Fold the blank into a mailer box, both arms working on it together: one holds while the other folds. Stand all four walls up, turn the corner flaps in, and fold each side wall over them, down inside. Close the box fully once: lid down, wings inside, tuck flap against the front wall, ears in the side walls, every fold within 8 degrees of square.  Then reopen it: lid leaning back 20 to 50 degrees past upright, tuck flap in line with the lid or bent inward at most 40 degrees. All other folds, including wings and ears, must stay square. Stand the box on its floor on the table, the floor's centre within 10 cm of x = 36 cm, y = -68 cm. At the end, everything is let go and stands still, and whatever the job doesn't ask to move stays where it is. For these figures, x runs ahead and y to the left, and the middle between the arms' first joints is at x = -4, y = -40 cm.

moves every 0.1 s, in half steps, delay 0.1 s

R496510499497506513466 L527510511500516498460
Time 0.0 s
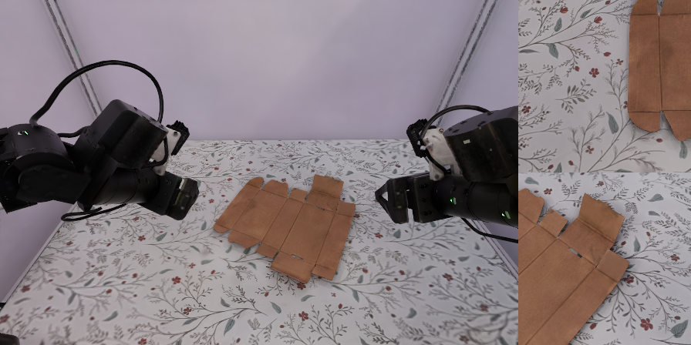C540 R561586337483563576597499523095 L458589345518568571591516461095

R493522497492514528466 L553520520499530496460
R493522497492514528478 L556520523499532496460
R489524498491518535500 L571522528501540494460
R488516500492520542500 L584516530502546491460
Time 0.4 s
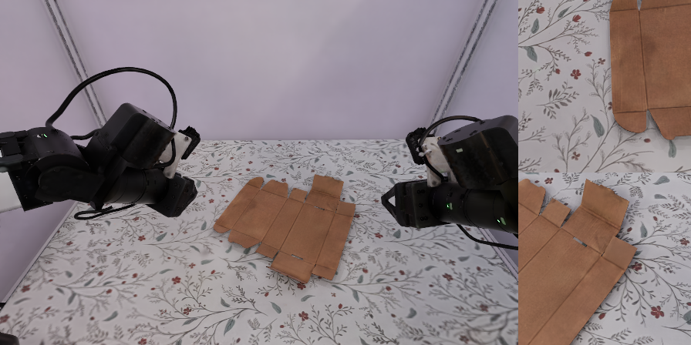C540 R560591336481566572598507519062 L463594347525571565586515451032

R491510504495518538500 L571508526504540491468
R493512504495520538500 L573514530504542491486
R493512504494520540500 L576512531504544489500
R490520502493522544500 L585516538504548489500
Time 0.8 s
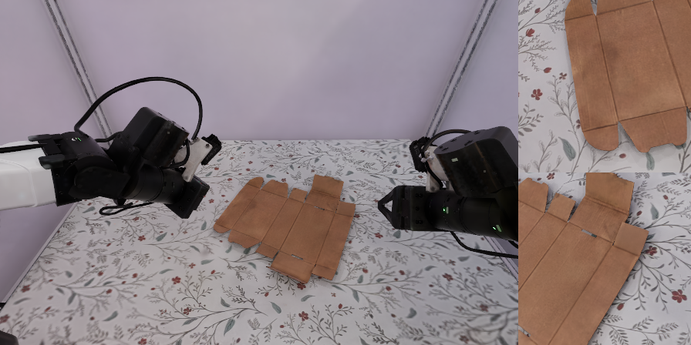C540 R559595335478567571597522509062 L471599350537573558576512436000

R492524502491524547500 L592520540502550489500
R488522502492524549500 L596510541503552487500
R488520502492526551500 L601496543507554484500
R487518505492526551500 L599492543507554482500
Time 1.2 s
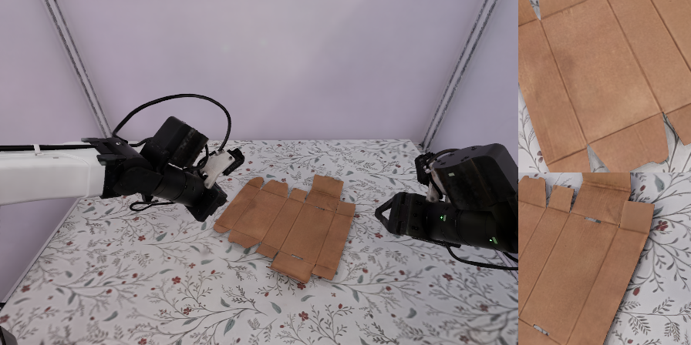C540 R559602334474568568592539497062 L481610355547577543561507421000

R487518505492526551500 L598496541505556483500
R487518505492524551500 L596502540503556483500
R487518505492524551500 L593506536503556485500
R487518505492524551500 L590508533501556485500
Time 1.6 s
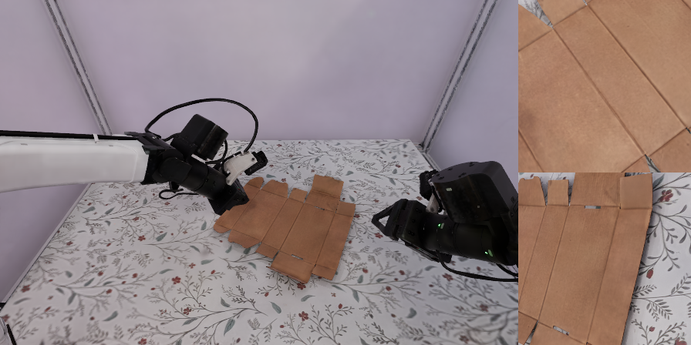C540 R558608333469568567582555483062 L493616361558576529542502409000

R485516505492524551500 L588510529499556486500
R485514507494524550500 L581514524498554488500
R487514507494526550500 L573520520494554491500
R487510509494524548500 L569520518494550491500
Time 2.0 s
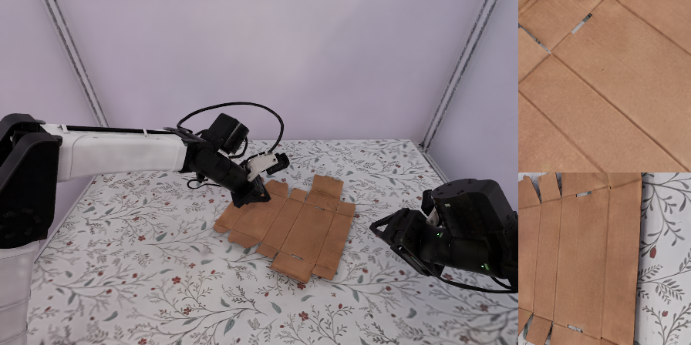C540 R558614332464566566568567470062 L506621367566574513520499402000

R487506509495522546500 L563514518494544491500
R488500511498518541500 L552508514496538491500
R487504509496520542500 L533494510498524492500
R487506507497520544500 L518484507500514492500
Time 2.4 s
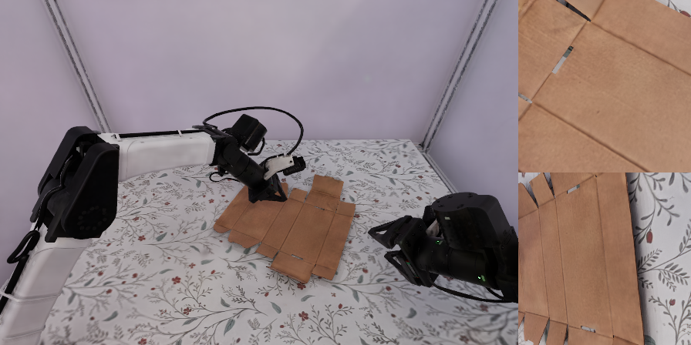C540 R557618332460564566553575460062 L515626371568573501504498400000

R489500508499516535500 L506478501500508492500
R491502508500514529500 L507476503500506492500
R494498509501510522500 L507476503502506491500
R495502507500508518500 L507476503502506491500
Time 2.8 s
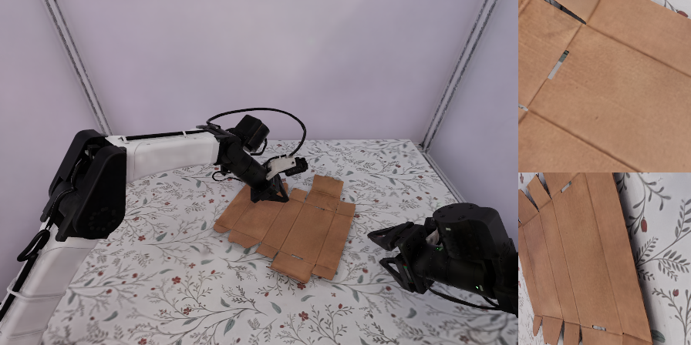C540 R556620332457560567540579455062 L515626371568573500503497400000

R498508502498506513500 L507476503502506491500
R500510502498506511500 L507476503502506491500
R500512502498506511500 L507476505503504493500
R500510502498506511500 L505480503501504494500
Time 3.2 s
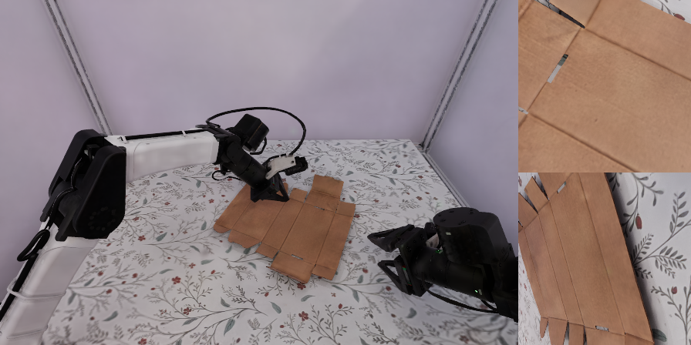C540 R556623331456560567537580452062 L515625372570572500502498400000

R499504504500504508500 L504490501
R499498506502504508500
R497494507503502505500 L499506496
R499494506503502505500 L498508498
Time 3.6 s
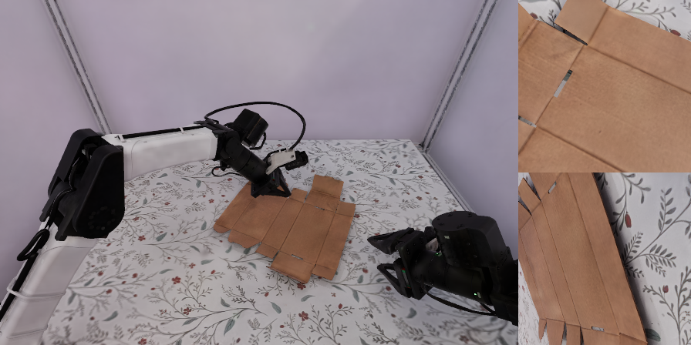C540 R556624331456560566535580450062 L516622372571570499500498400000

R499496506 L498508500
R499498504 L500508500
L500506500
hold
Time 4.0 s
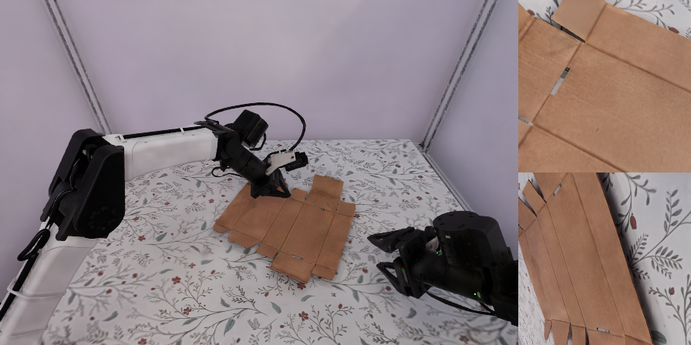C540 R556624332455559567533581451062 L516623372571570498500497400000

hold
hold
hold
hold
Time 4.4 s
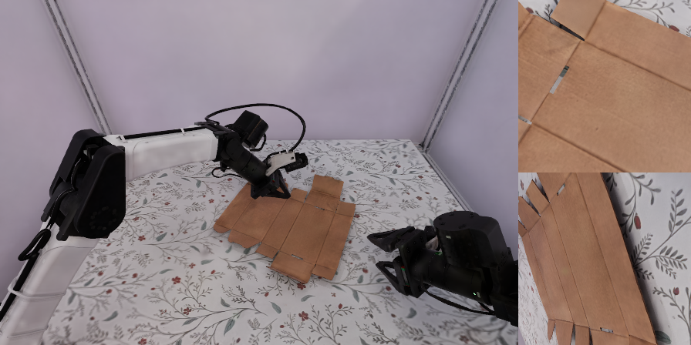C540 R556623332455558568532581451062 L516624372571570498500497400000

L519522504502498500500
L538544506
L551560510504496497500
R500496502502500502500 L558574506
R499492504 L563574499504498499500
R497486507505502503500 L565562499506498499500
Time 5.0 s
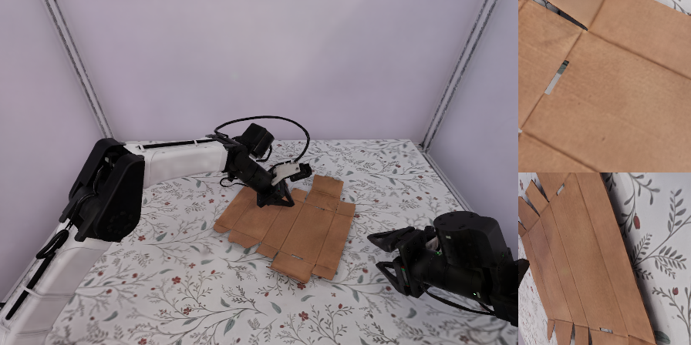C540 R556623332455558567532581451062 L520634373570571497500496400000

R480494520509502506500 L547538503505498497500
R464502532512504510500 L527518503506496499500
R455518538512504508500 L513502505506496499500
R452522536512504508500 L512496508505496497500
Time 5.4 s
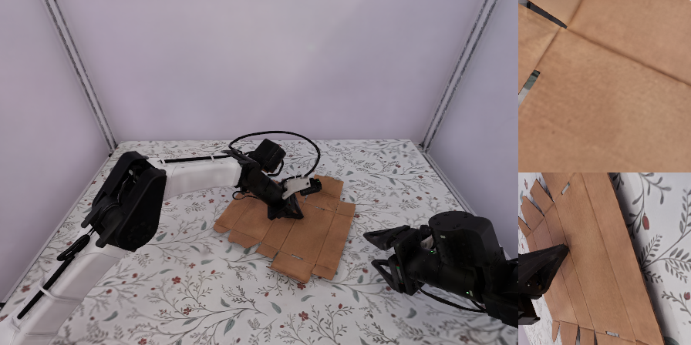C540 R553628334455559567532581451062 L525642371570571496499496400000

R466500532514504509500 L510498508505496497500
R468490531517506511500 L510500508504496499500
R473490528514506507500 L509502504
R474502524509504504500 L509504504
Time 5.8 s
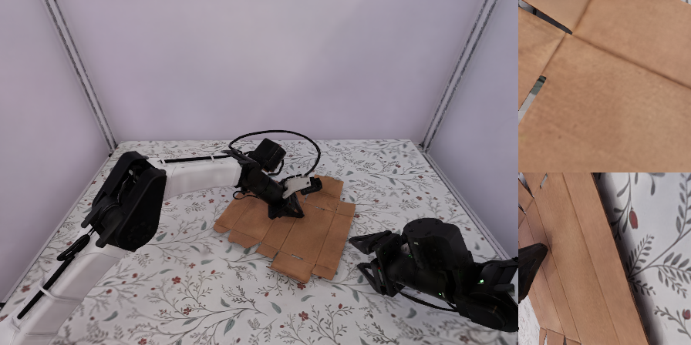C540 R548632337454557568530582452062 L526642372571571497499497400000

R478504521507504503500 L507506503
R480490522509504504500 L507506505
R482484520509502504500 L507508503
R485484517509502502500 L507512505
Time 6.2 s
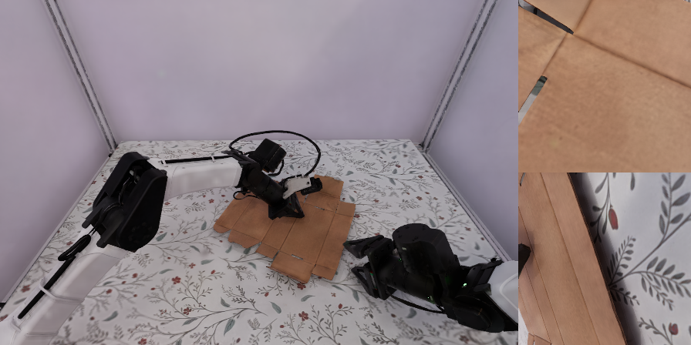C540 R547636337454559567531581451062 L526642372571571497499497400000

R487488517506502501500 L507514505
R489494515 L507516505
R487496517 L505518503
R487492517506502501500 L505520503
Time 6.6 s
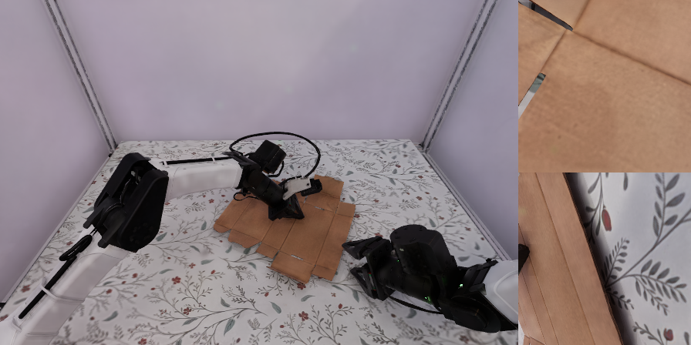C540 R547638337455559567532581450062 L526643372571571497499497400000

R487486517506502501500 L504520501
R489482515506502501500 L502522500
R489482515506502501500 L500522498
R491484514506502501500 L500522498
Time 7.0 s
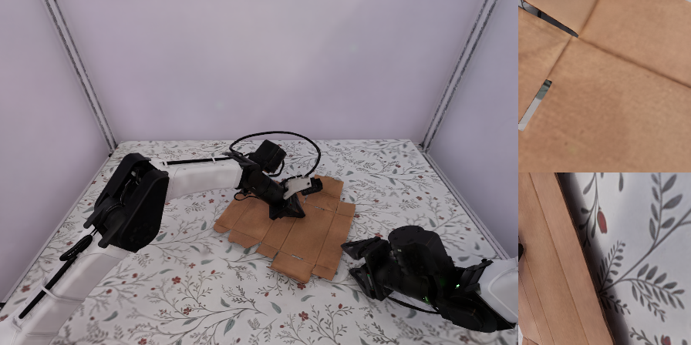C540 R547639338455559567532581450061 L527643373572570498499498400000

R491484514506502501500 L499522496
R492486512 L501520496
R495492507 L499520496
L497518495
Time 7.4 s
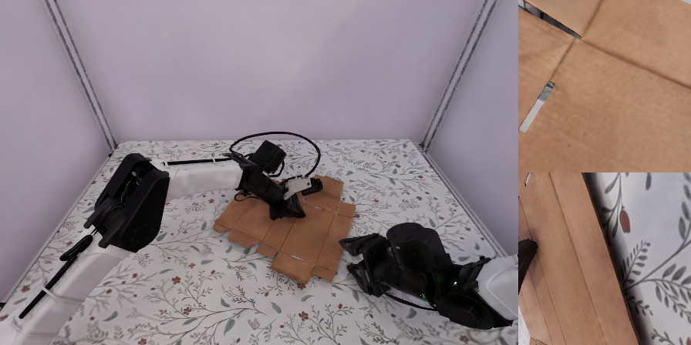C540 R545637339455557568531582452061 L527643373572569499499499400000

L494518493497498505500
L494518491497498507500
L492518491497498507500
R498502502 L492518491497498507500
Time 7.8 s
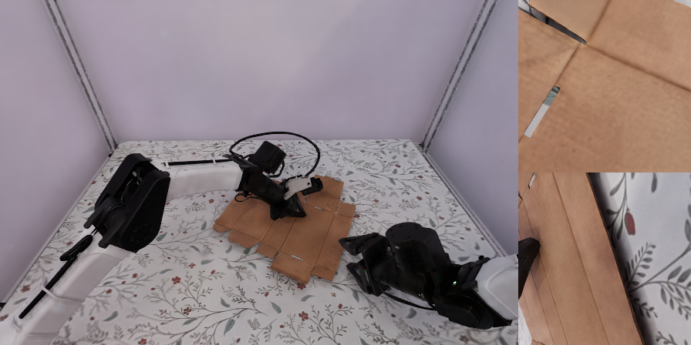C540 R545636339455557569531582452061 L528643374573568500500499400000

R495502505 L492518489498498509500
R495504505 L490520490496498509500
R493504507 L490520490496498509500
R488502513 L489518488496498509500
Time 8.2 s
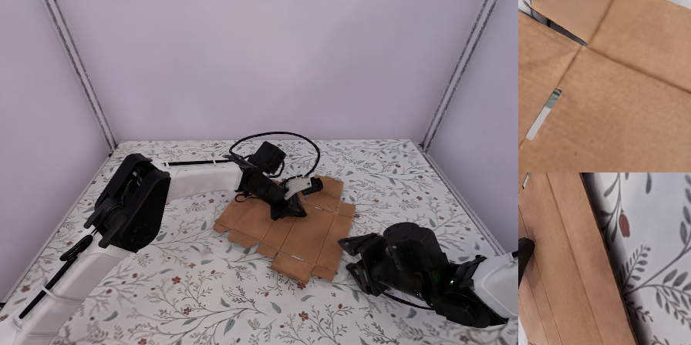C540 R545638340456558568532581451061 L528643374574568500500500400000

R481500518 L490518490496498509500
R476494523 L490518490496498509500
R475494526 L489518488496498509500
R480500520500500498500 L489518488496498509500
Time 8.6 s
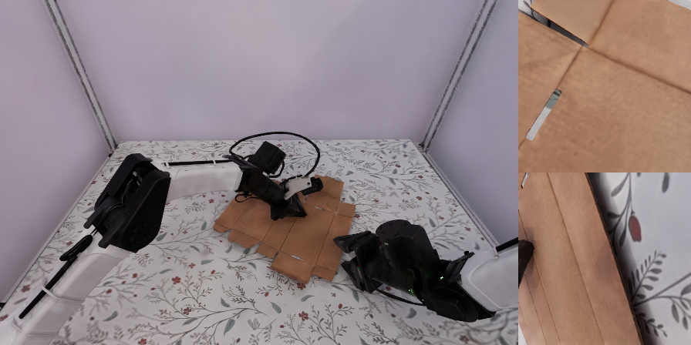C540 R543638342456558568532581451061 L528643374574567500500500400000

R484508520497500495500 L489518488496498509500
R491506508494498483500 L489518488496498511500
R500506500490496471500 L489518488496498511500
R503500493490496463500 L489518488496498511500
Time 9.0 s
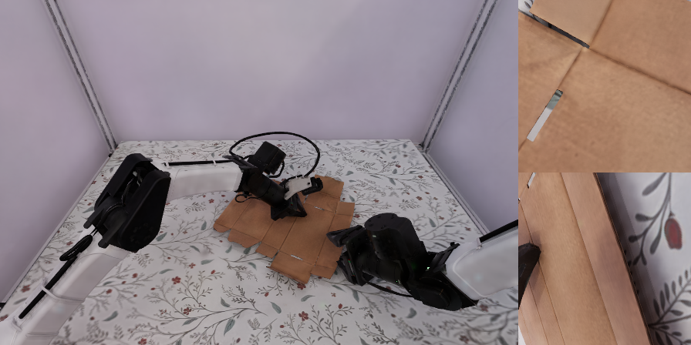C540 R539639346458561568535579450061 L528643374574567500500500400000

R506494491490494459500 L489518488496500509500
R508490490491494455495 L489518488494500509500
R508488490490492449495 L489518488494500509500
R507490493489492447500 L489518488496500509500
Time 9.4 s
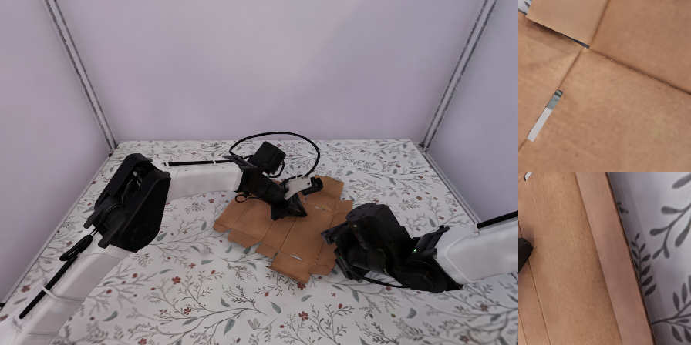C540 R537637346468569564550570449057 L528643374574567500500500400000

R507490493489492445500 L489518488496498511500
R513502491487492448490 L489518488496498509500
R520516488487494446490 L489518488496500509500
R525524485485494446493 L489518488494500509500
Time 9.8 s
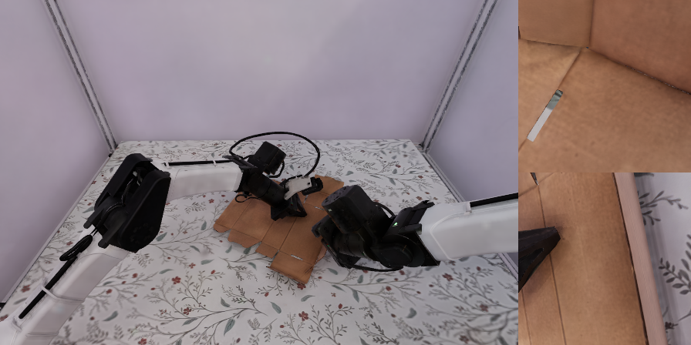C540 R533632348478575562564559451048 L528643374574567500500500400000

R525522485485494446500 L489518488494500509500
R523516485487494448500 L489518488494500509500
R526514487487496448500 L489518488494500509500
R531516483486494444478 L489518488496500509500
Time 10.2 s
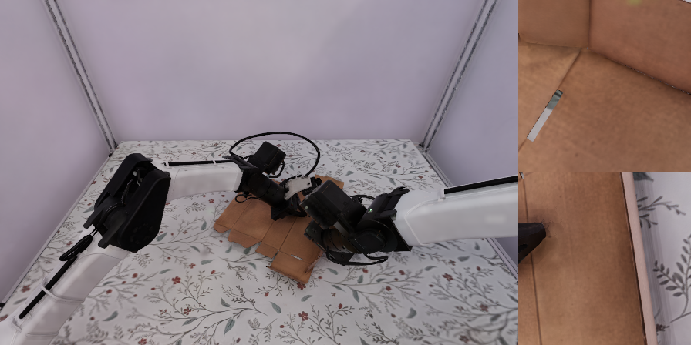C540 R532633348492581558576543451047 L528643374574567500500500400000

R535516483486494440478 L489518488496498511500
R539516482487494437486 L489518488496498511500
R541514481487492435500 L489518488494500509500
R539516482487492437500 L489518488494500509500
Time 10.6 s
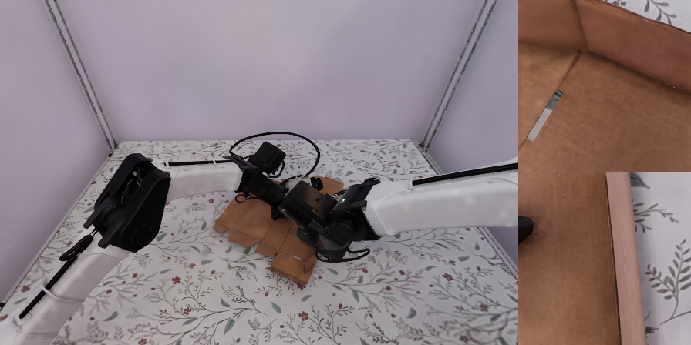C540 R531634348506583555584526452026 L528643374574567500500500400000

R536514485488492439500 L489518488494500509500
R532510487491496455487 L489516488496500509500
R529506490494498471487 L489516488496500509500
R529500490496500480492 L489516488496500509500
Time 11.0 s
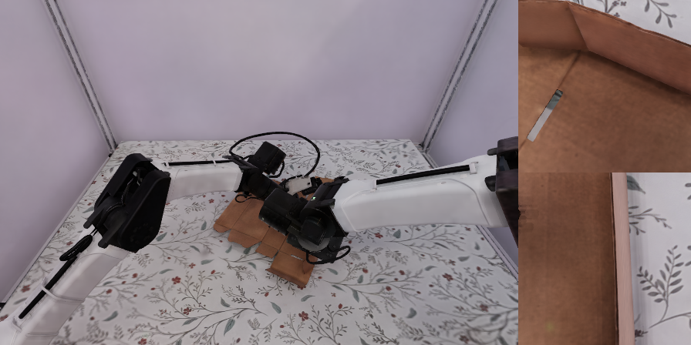C540 R531637347521582552589506454013 L528643374574567500500500400000

R523498493497500486500 L489518488494500509500
R523498493497500486487 L489518488494500509500
R523500491497500486487 L489518488494500509500
R519500494498500490495 L489516488496500509500
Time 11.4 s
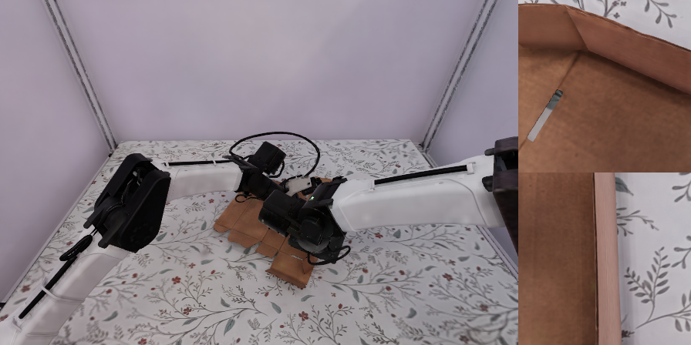C540 R532636346524582552589503454002 L528643374574567500500500400000

R512500498 L489516488496500509500
R512500498 L489518488494500509500
R512500498 L489518488494500509500
R512500498 L489518488494500509500
R510500498 L489516488496500509500
R510500498 L489516488496500509500
R510500498 L489516488494500509500
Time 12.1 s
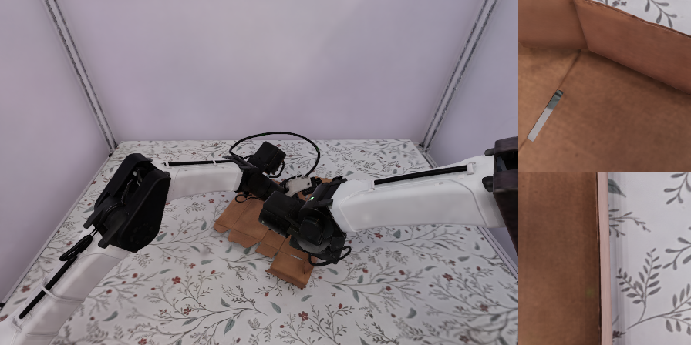C540 R533636346525582552589502454002 L528643374574567500500500400000

R508500498 L489518488494500509500
R506500499 L489518488494500509500
R504500499 L489516488496500509500
R504500499 L489516488496500509500
L489518488494500509500
L489518488494500509500
L489518488494500509500
L489488488486486509500
L487460488475474509500
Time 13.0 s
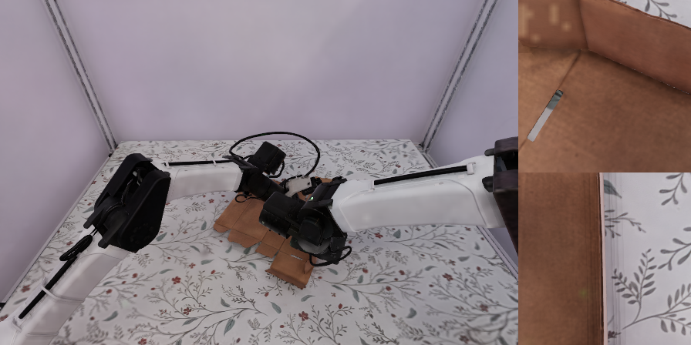C540 R533636346525582551589501455002 L528643374574567500500500400000

R502500500 L485434489467462509500
R502502498 L482410491463456508500
R496496501500498500500 L487384507465454501500
R491492504500496502500 L495358526472454493500
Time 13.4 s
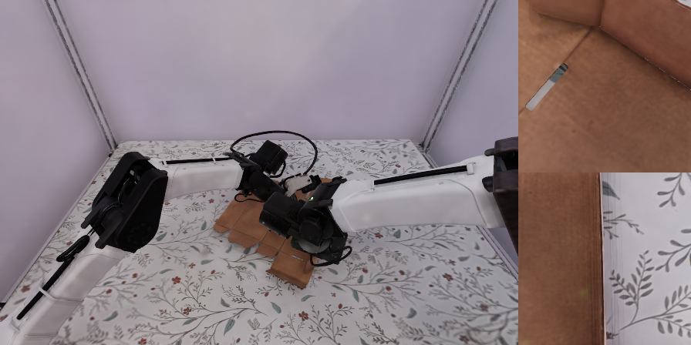C540 R534636346526582552589500455001 L525643372566575501521483404000

R491492504 L506358531485466487500
R489492504 L512368530497478484500
R485490507501482506500 L498380519498476482500
R482490512501466506500 L484374513496470480500
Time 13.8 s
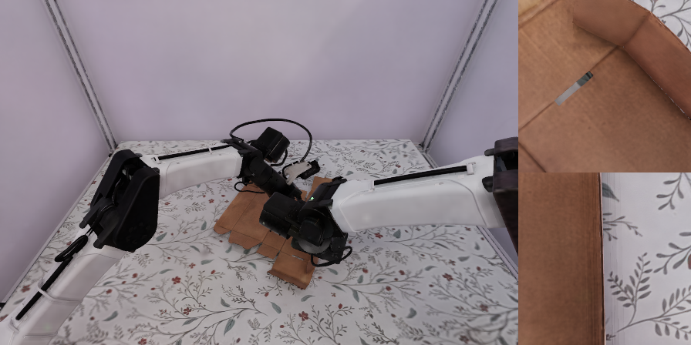C540 R534636346526581552590498457001 L525636374566575504534475409000

R482488512502456508500 L469370496495462476500
R482488512502452510500 L464360485496458472500
R482488514500452510500 L462370475496456472500
R480488514498450513500 L468382472496456472500
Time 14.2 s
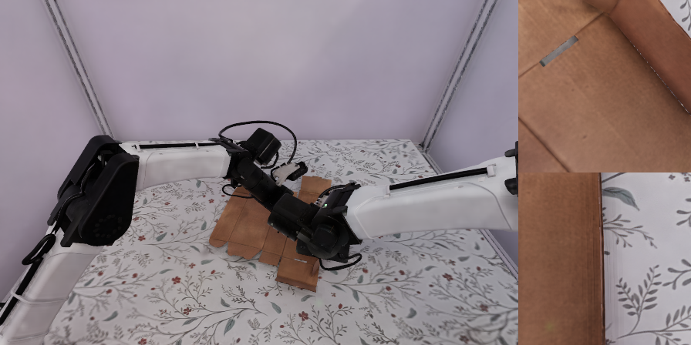C540 R535636346518580557597495477002 L515631366562578507552466422000

R474488513497462513500 L487400488503468473500
R472488512497460515500 L484416483499468476500
R468488513497458515500 L484422473497468476500
R467488507496464519500 L489426476500474480500
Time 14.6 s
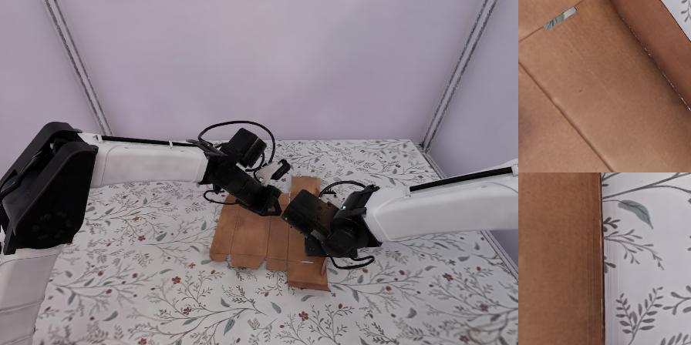C540 R537636348510580559600493493002 L508629360561578513565460435000

R465488509496462519500 L488418470499472478500
R459488510494456520500 L488412472499468476500
R458488506494462522500 L489424478499474478500
R458488506494458522500 L484426473498470478500
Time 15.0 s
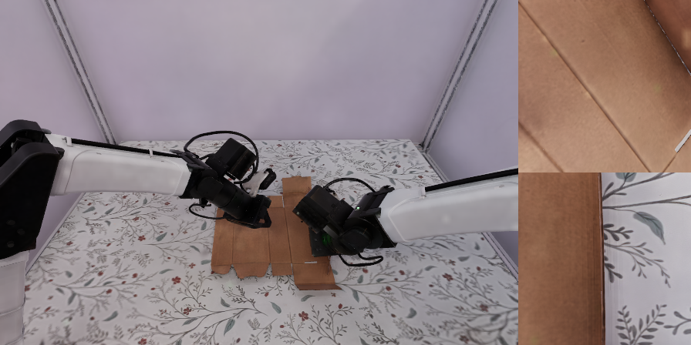C540 R538636349503581558599492507001 L501628351559580516573456448000

R456488507494454522500 L484428471496466478500
R458488505494460522500 L485438475498474480500
R456488507494456520500 L483434469496470480500
R454488505494452520500 L481436467496468480500
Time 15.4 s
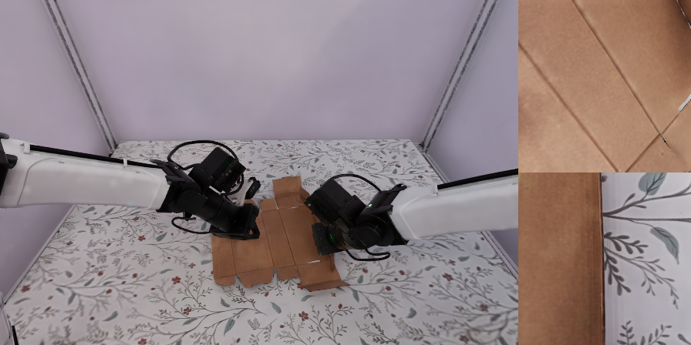C540 R538636351495582557597492521002 L496627345557580519579453461000

R458488503496460519500 L485442475496472482500
R458488503496456519500 L481442467494470481500
R456488503494452520500 L479444466492466481500
R457488501494458520500 L480454471494472483500
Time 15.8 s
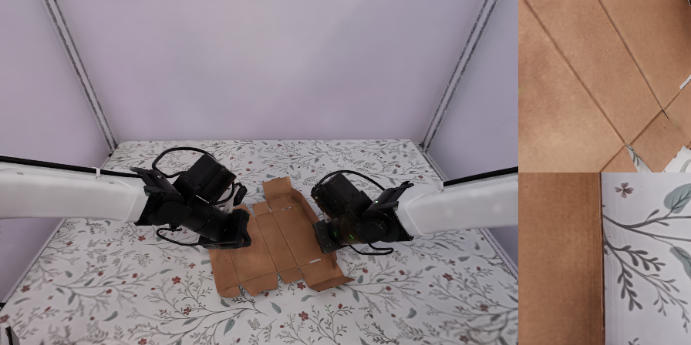C540 R537636352487583555594492533002 L491626338555581521583451475000

R458490503494456520500 L479452466492470483500
R455490501493450518500 L474456461491466484500
R457490499495458517500 L477462470493472487500
R455490501495454517500 L475460460491472486500
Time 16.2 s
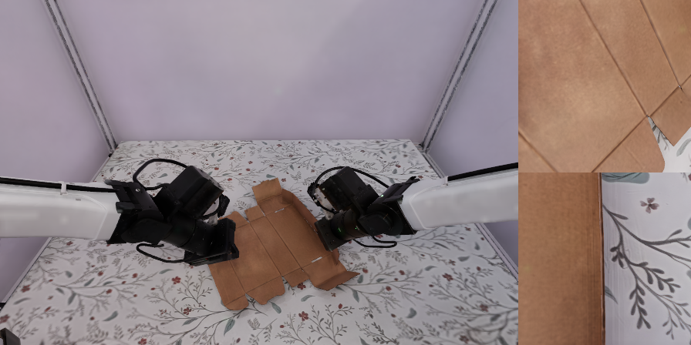C540 R536636354479584551588493547002 L485625330552582523585448490000

R453490501493450518500 L475458458491472486500
R448490507493444518500 L481466465493480487500
R447492511493442518500 L494464479500492488500
R443492512493440518500 L507466503504496489500
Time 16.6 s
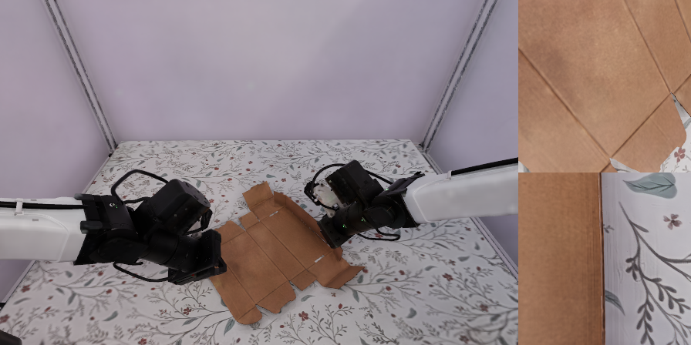C540 R536636356471584545579494561002 L480623323551582524585447502000

R445492509493440516500 L510472508506498491500
R445492509491440516500 L509472506506500491500
R446494507491440516500 L509472506506500491500
R445494503491440516500 L509472506506500491500
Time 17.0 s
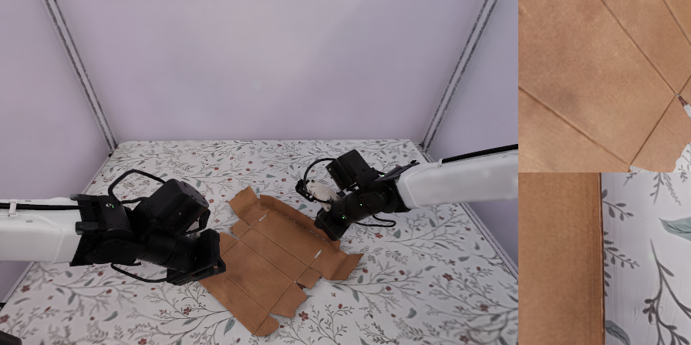C540 R532636360461585535561496579002 L480623322551582525584447503000

R447494501491440516500 L509472506504500491500
R447494499491440516500 L509476506504500491500
R447494499489440515500 L509482504503500493500
R448494496489440515500 L509488504
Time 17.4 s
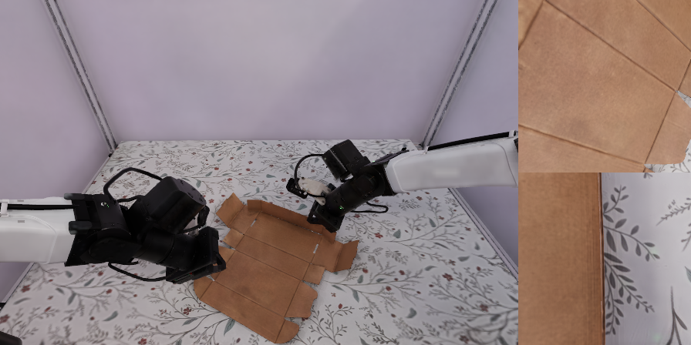C540 R528637363455586525544497590002 L480621323553581526583445503000

R450494494489440515500 L507492505
R449494490487442515500 L507492505
R451496488487442515500 L505494503
R451494490487450517500 L505494503
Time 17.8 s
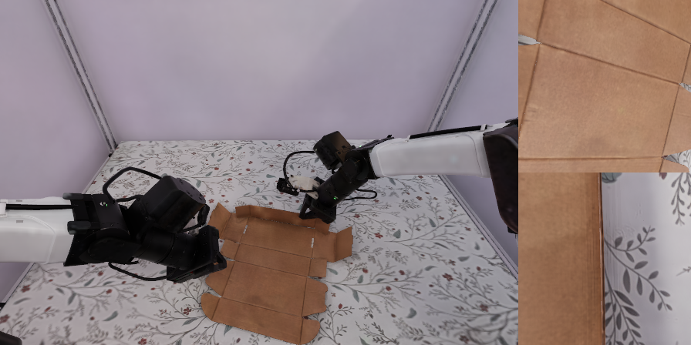C540 R523637366451586511519498598002 L481620323554580527583444502000

R457494488487458517500 L503494504
R463492487487466517500 L502496502
R463492489489472517500 L502496502
R469492488489478517500 L504496501
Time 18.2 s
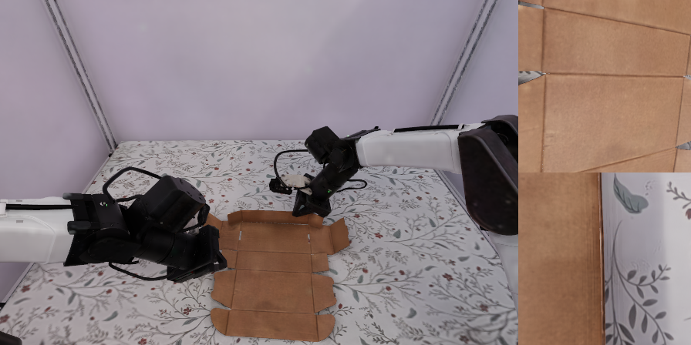C540 R520637368450587503505500600002 L481620323554580527583444502000

R470492494491486518500 L502496502
R471490496491494518500 L502496502
R473492497491496518500
R473494497492496520500
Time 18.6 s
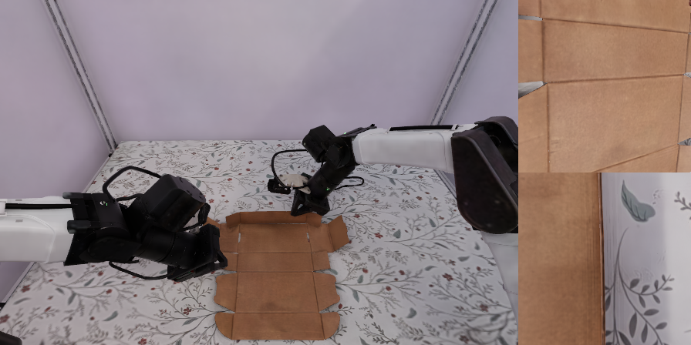C540 R519637368450587500500500600002 L481619323554580527582443502000

R473494497491496518500
R473496495491496518500
R473496495491496518500
R473496495491496518500
R473496497491496518500
R473496495491496518500
R473496495491496518500
R476496495493496518500
R478496494495496515500
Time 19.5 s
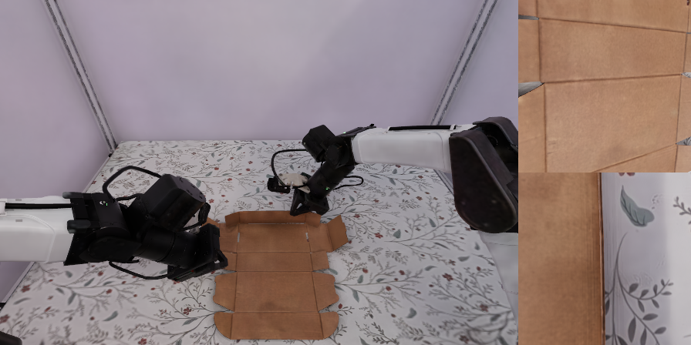C540 R518636368449586499500501600002 L481619323554580527582443502000

R478496494497496513500
R480498494496498511499
R485498495498498509499
R485498497498498509500
